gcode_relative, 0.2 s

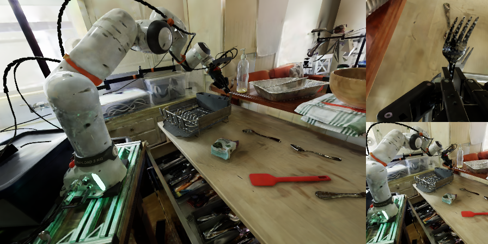R 627 405 205, 37 -55 -75, -82 -57 1, 9. Camera 291 -449 451, 5 90 -43, 99 -10 -11

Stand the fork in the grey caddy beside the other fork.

G91 G1 X-1.5 Y1.9 Z-7.1 A0.1 B0.1 C0.0 S0.5
